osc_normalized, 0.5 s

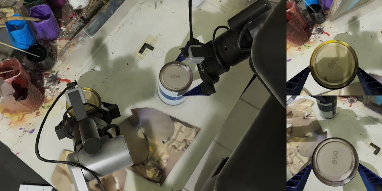R 281 -157 99, 47 53 -71, 75 -67 0, 103. L 441 83 100, 61 -37 -70, -53 -85 0, 103. Camera 139 222 937, 22 -30 -93, -81 -59 0

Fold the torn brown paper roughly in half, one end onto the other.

[-0.066, -0.077, 0.132, 0.000, 0.000, 0.000, -1.00, -0.117, 0.073, 0.121, 0.000, 0.000, 0.000, -1.00]
